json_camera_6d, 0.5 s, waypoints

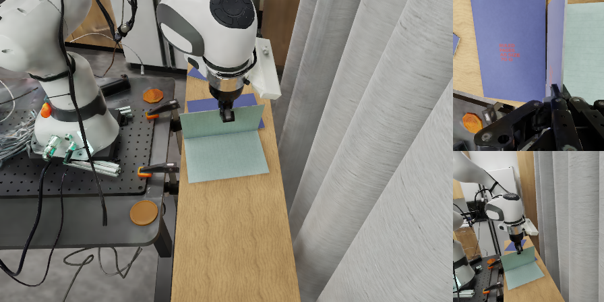R -7 -97 828, -5 34 94, 13 93 -33, 2. Camera 748, 0 -62 -79
{"arm": {"position": [-0.007, -0.097, 0.828], "rotation": [0.990, -0.111, 0.088, 0.134, 0.934, -0.332], "gripper": 0.002}}

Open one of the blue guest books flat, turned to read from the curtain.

{"arm": {"position": [-0.006, -0.095, 0.824], "rotation": [0.985, -0.138, 0.107, 0.167, 0.927, -0.337], "gripper": 0.000}}
